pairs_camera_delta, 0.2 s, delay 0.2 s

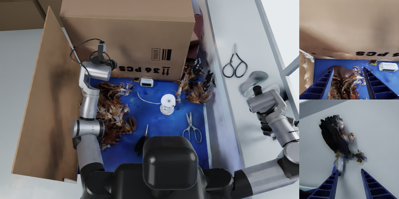R 632 168 1079, 55 56 62, -40 83 -40, 45. L -236 -207 1165, 0 -34 94, 100 1 0, 59. Camera 1275, 0 -43 -90

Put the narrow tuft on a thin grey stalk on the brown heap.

R: position x=-25 y=-28 z=-27 rotation rx=+0.4 ry=-0.3 rz=-0.2 grip=+1 | L: position x=+0 y=+0 z=+0 rotation rx=+0.0 ry=+0.0 rz=-0.1 grip=+1
